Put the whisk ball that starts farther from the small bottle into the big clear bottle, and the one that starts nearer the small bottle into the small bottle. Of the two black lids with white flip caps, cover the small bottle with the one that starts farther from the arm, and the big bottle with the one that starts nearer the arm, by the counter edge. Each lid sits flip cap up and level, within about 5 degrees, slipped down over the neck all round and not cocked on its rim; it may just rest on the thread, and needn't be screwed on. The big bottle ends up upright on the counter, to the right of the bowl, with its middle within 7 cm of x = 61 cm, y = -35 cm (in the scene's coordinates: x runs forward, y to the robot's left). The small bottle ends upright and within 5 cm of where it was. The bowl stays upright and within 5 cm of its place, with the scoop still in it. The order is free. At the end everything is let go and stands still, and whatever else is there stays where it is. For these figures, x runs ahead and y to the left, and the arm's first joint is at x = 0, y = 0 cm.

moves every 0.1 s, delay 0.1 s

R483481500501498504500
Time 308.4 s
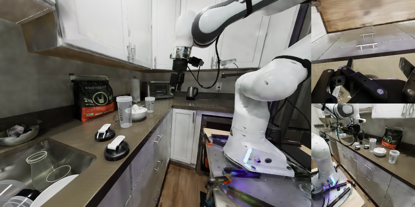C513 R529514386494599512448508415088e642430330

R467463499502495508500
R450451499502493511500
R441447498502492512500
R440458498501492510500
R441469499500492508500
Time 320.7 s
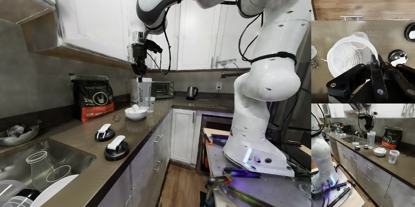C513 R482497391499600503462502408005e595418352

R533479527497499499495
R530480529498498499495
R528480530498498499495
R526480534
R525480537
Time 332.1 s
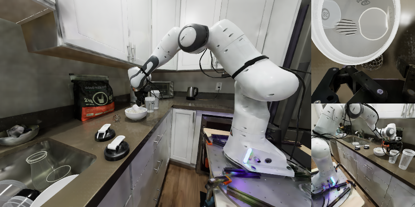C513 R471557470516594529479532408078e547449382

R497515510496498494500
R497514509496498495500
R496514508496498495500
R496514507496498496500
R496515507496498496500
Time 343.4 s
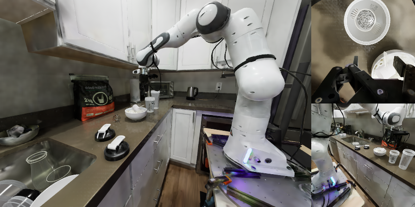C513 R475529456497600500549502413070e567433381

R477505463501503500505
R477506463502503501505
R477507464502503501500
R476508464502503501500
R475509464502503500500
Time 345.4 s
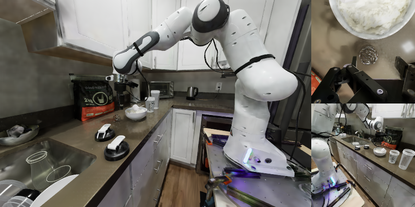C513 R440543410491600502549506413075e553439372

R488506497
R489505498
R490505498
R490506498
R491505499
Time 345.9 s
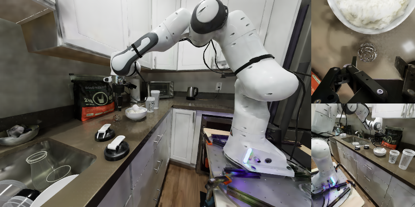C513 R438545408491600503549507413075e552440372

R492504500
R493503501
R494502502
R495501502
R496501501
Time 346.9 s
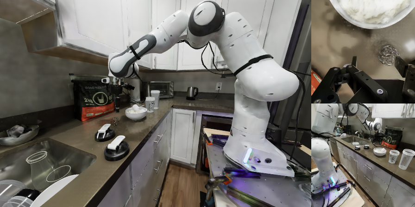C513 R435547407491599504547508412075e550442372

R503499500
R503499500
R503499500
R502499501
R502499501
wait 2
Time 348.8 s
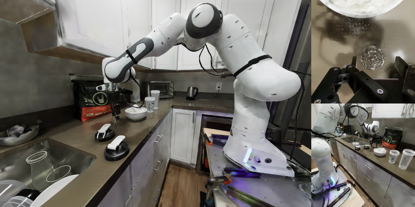C513 R438556397500600502560501420075e546445370

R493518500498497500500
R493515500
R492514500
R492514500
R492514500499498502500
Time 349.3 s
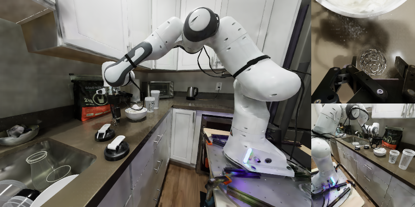C513 R438561397502600501560499420075e544447371

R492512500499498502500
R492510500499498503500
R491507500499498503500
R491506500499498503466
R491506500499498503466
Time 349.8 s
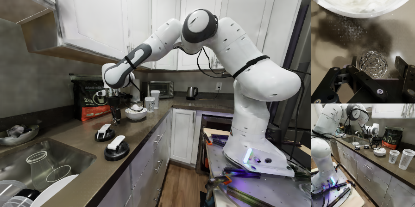C513 R438563396503600501560499420074e543448371

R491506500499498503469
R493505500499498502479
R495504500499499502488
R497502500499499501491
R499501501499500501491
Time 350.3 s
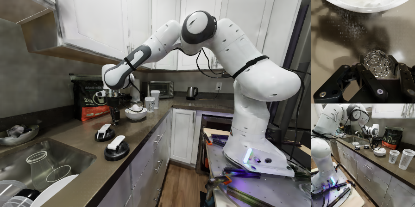C513 R436564396501600501562500421050e543449372

R500500500500500500491
hold
hold
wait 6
R503486500
R504472500500502500490
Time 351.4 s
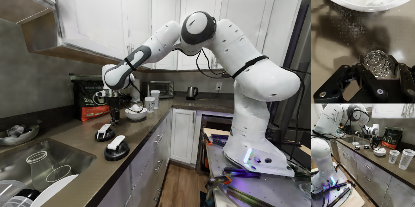C513 R436564397500600500562500422050e543449372

R514454503500505500490
R526438506500508499490
R538431515499511498490
R548430521499512498490
R554437528498513499490
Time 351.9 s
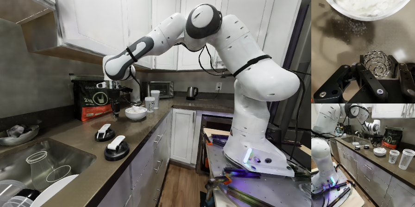C513 R438550400499600502558502419050e548444371

R557444532498513499490
R555456532498513499490
R550464529498511499490
R545470524498510499490
R542473523497509499490
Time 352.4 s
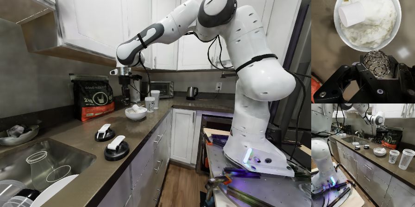C513 R452532415500600502547502412050e560434371

R540474524497509499490
R539475525497508500490
R539475527497508500490
R539476527497507500490
R538477526497507500490
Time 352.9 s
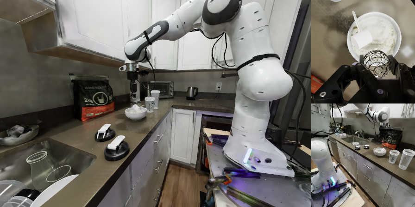C513 R462525428501600503537502407050e565430372

R537477527497507501490
R536478527497507501490
R535478527497506501490
R534478528497506501490
R533478529497507501490
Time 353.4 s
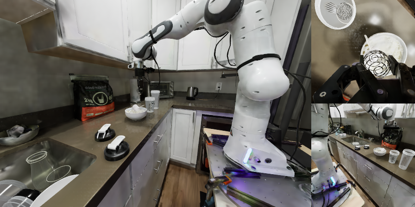C513 R473519442501600503529503404050e570429374

R531478529497507501490
R529479530497507501490
R528479531496506501490
R527480531496506501490
R525481534496506501490
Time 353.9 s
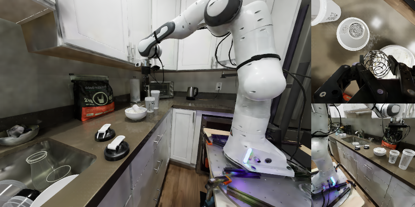C513 R484513456501600503520503402050e572428376

R524484536497507501490
R521486536497507501490
R520489538497506501490
R518491539496506502490
R517492540496506502490
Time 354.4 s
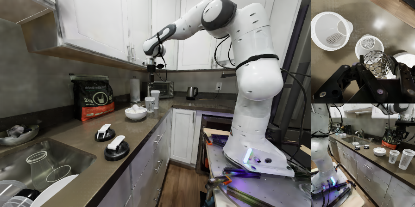C513 R493509470502600503511503401050e573430381

R516495542497506502490
R513498541497506501490
R510499537497505501490
R506499529497504501490
R502501524497503502490
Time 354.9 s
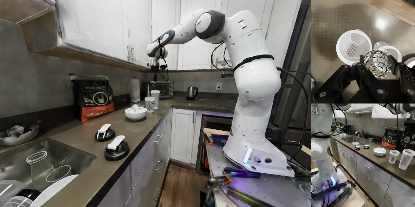C513 R500509486502600502503502400050e571434388

R500502519497503502490
R499502516497502502490
R499501513497502502490
R499500511497501502490
R499499509498501502490
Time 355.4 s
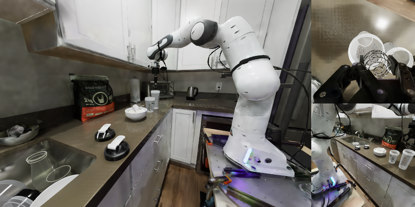C513 R501511493502600502499502400050e569439393

R500498507
R499499506498501501490
R499499506498501502490
R499499504497501502490
R499497502497501502490
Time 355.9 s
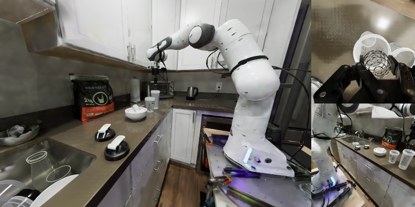C513 R501513496502600502498502400050e568441395

R499496501497501502490
R499495500
R499494499
R500494498
R500495499
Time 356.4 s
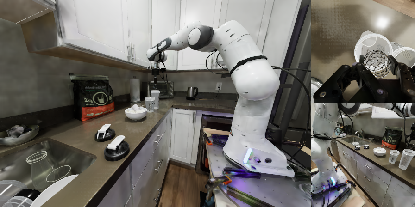C513 R501513497501600501497501400050e568442397

R500497499
hold
hold
hold
hold
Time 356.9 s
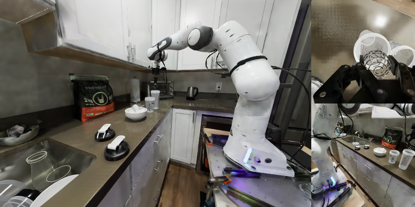C513 R501512496500600499497499400050e568443397

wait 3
R501506500
R501511500
R501515500
R501517500
R500517500
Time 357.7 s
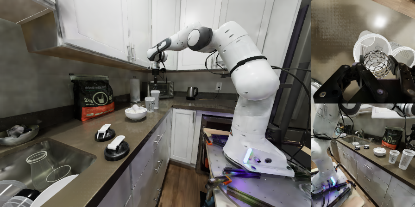C513 R501514496500600498497498400050e567443397

R500514500
R500512500
R500511499
R500512499
R500510499
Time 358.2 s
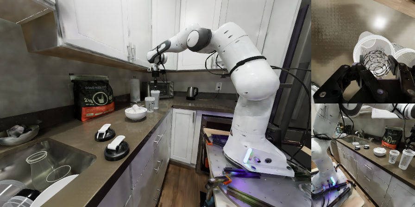C513 R501518497501600498497498400050e567444398

R500508498
R500506498
R499504498502500501520
R499503498502500501520
R499503498502500501519
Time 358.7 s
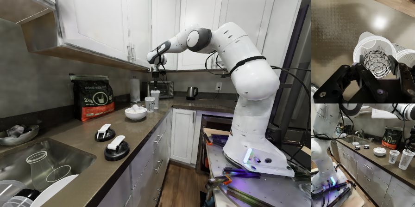C513 R501520497501600498497498400055e567444398

R500502497501500500510
R501500496
R502498496
R502497497
R502497498
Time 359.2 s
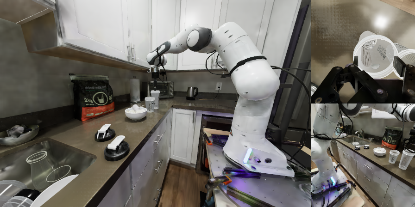C513 R501521497500600499497499400070e567444397

R502498499
hold
hold
R500501502
R500501502
